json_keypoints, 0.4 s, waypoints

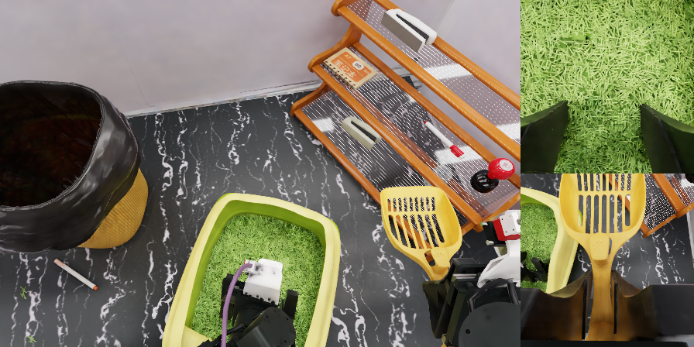R 173 -244 298, 75 -12 -65, -16 -99 0, 23. L 230 -19 28, 69 -32 -65, -40 -92 3, 83. Camera 150 -7 743, 44 -7 -89, -17 -98 -1
{"right": {"points": [82.8, -229.8, 376.1, 176.1, -222.9, 297.9, 169.2, -265.7, 297.9]}, "left": {"points": [147.2, 19.3, 105.8, 209.6, -66.7, 29.8, 251.0, 27.9, 26.9]}}

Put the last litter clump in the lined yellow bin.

{"right": {"points": [82.7, -229.6, 376.1, 174.3, -234.4, 298.0, 171.1, -254.1, 298.0]}, "left": {"points": [151.3, 19.6, 104.3, 215.5, -64.7, 27.6, 255.9, 31.3, 26.7]}}
